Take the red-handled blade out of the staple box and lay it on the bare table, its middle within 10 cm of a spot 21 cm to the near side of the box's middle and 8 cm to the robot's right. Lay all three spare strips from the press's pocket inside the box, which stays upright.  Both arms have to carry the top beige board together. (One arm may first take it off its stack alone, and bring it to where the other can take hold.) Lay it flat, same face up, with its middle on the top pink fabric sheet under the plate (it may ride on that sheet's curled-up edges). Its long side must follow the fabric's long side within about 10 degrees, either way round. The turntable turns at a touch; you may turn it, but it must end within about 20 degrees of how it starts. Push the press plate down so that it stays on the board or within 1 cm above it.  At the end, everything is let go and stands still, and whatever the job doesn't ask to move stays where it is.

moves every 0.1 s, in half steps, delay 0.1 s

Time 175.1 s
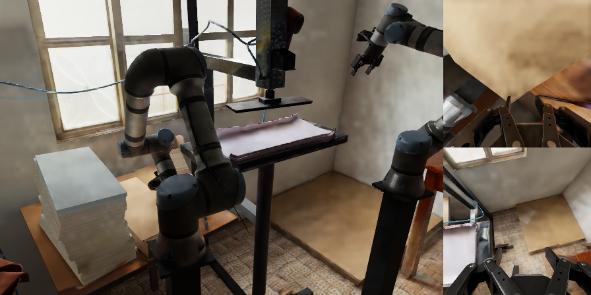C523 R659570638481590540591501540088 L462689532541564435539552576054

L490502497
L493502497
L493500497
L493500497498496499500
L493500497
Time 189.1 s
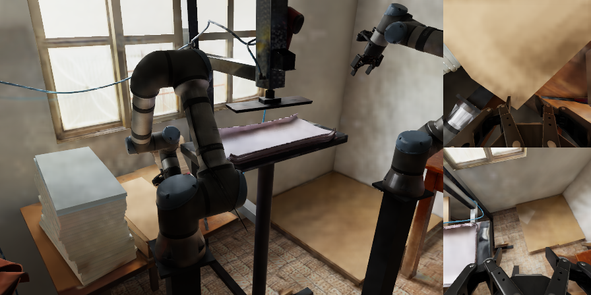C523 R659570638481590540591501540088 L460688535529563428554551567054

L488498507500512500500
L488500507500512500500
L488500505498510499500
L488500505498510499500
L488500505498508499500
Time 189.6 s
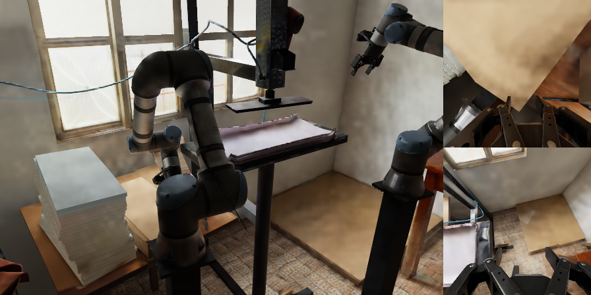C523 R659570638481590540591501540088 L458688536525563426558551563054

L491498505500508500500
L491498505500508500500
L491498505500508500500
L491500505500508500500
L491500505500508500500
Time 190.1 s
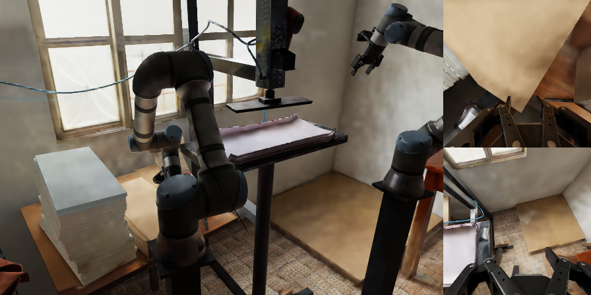C523 R659570638481590540591501540088 L457687537521563425560551561054

L492500503498506499500
L492500503
L492500503498506499500
L494500504501506498500
L494500504501506498500
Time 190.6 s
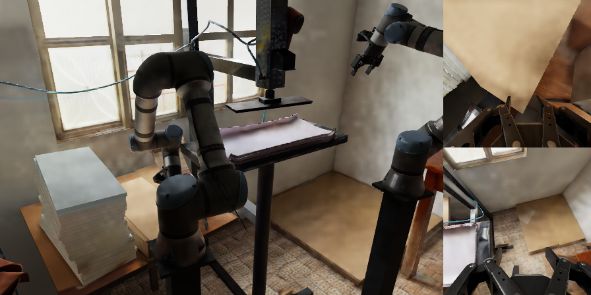C523 R659570638481590540591501540088 L455687537519563425563551559054

L494500504500506500500
L494500504
L495500502
hold
hold
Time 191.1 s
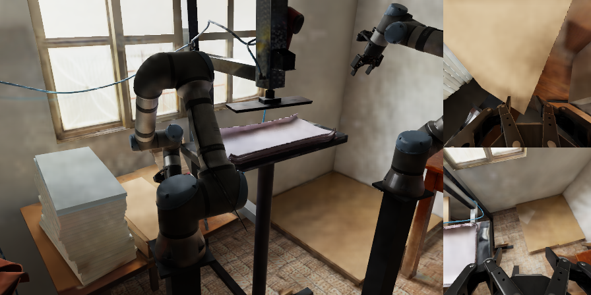C523 R659570638481590540591501540088 L455687538517563424564551557054

hold
R500500500500500500460 L500500500500500500460
R500500500500500500460 L500500500500500500460
R500500500500500500460 L500500500500500500460
hold
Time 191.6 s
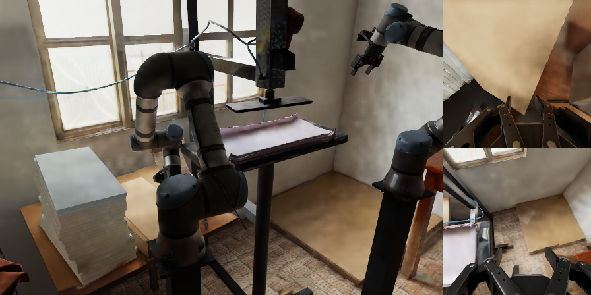C523 R659570638481590540591501540082 L454687538517563424564551557048

R500500500500500500460 L500500500501500498460
R500500500500500500471 L502500501501500498472
R500500500500500500485 L502500501501500498472
R500500500500500500485 L502500501500500500472
R500500500500500500493
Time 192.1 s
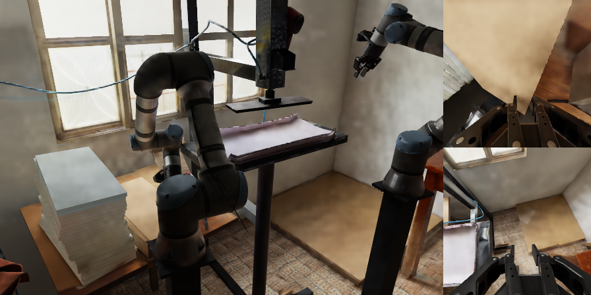C523 R659570638481590540591501540036 L454687538517563424565551556029

hold
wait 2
L496492505
L482468518496504509490
L465428536493510519490
L443378559489516532490
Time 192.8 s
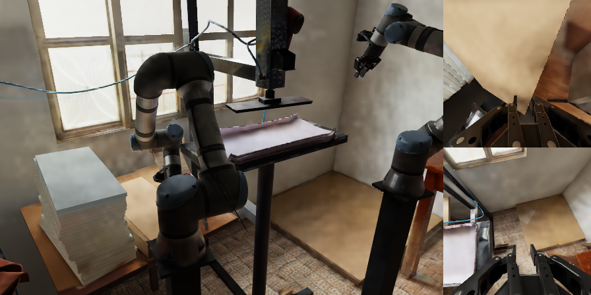C523 R659570638481590540591501540032 L454686539516562423564552556027

L426324580487522545476
L414274594487528554480
L432310576490524544484
L500500500500500500488
L500500500500500500500
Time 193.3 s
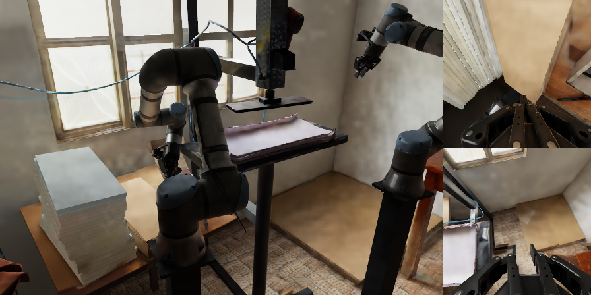C523 R659570638481590540591501540032 L444663549495558419558568546002

L511530487501496494500
L503514493
hold
hold
hold
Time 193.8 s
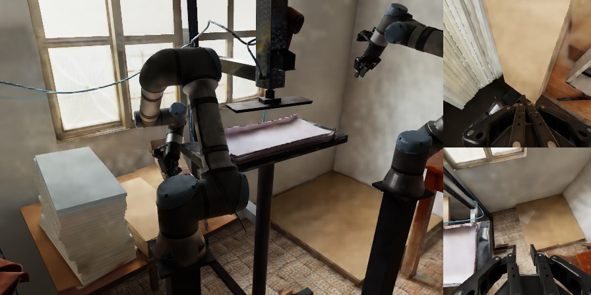C523 R659570638481590540591501540032 L445665549497559419558567546000

hold
L498500499500500500540
L498500499500500500540
L498500499500500500540
L498500499500500500540
L500500500500500500540
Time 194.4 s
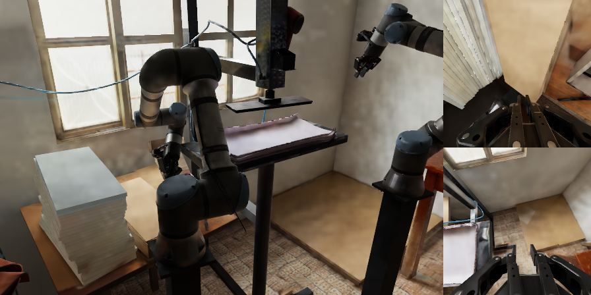C523 R659570638481590540591501540032 L445665548497559419558567546021

L500500500500500500526
L500500500500500500513
L500500500500500500513
L506518487502492496500
L525558459507470490500
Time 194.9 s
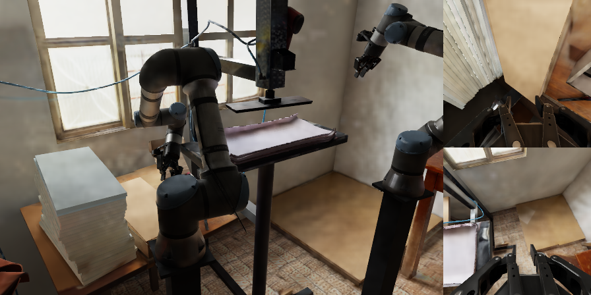C523 R659570638481590540591501540032 L445665548497559419558567546054

L553606423512444479500
L579640401518422473500
L596644398521412470500
L590620415519420474500
L567580444513442482500
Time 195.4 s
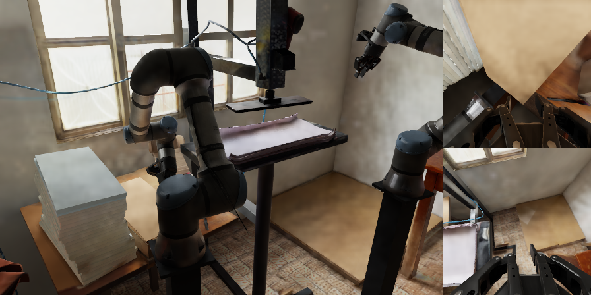C523 R659570638481590540591501540032 L452680537525562426549558565054

L543546467510464489500
L523522485505482494500
L512510495504492497500
L505504498
hold
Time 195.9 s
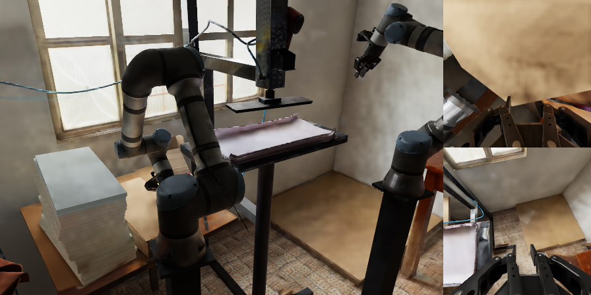C523 R659570638481590540591501540032 L459688532543563436538552577054

hold
L496500500500498500500
L491502500
L491504500
L494506499
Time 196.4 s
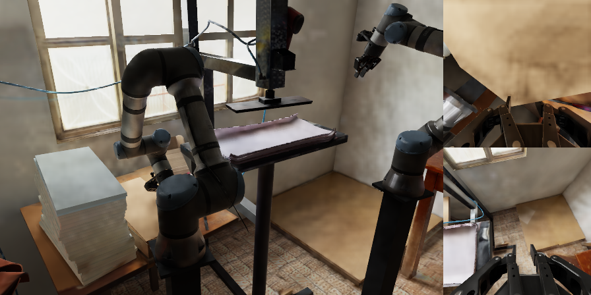C523 R659570638481590540591501540032 L459689532544564437537551577054

L496506500
L496506500
L500506500
L504504500
L508504502500502500500
